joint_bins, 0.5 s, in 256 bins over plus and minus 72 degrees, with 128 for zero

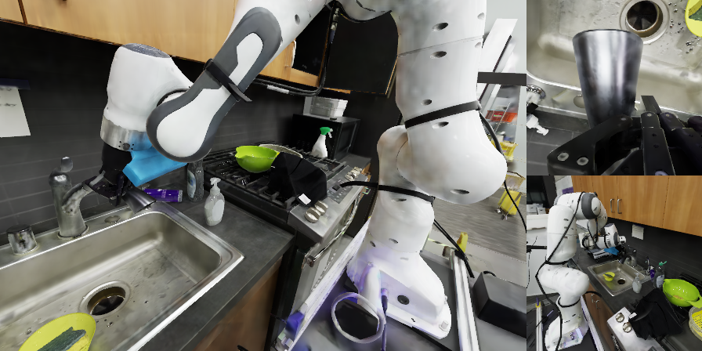R joints 36 17 0 -124 -20 162 35, 530 386 305, 36 12 -92, -32 95 0, 0. Camera 8 525 585, 55 -75 -38, -77 -63 12

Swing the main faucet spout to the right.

127 125 129 123 127 138 125 0
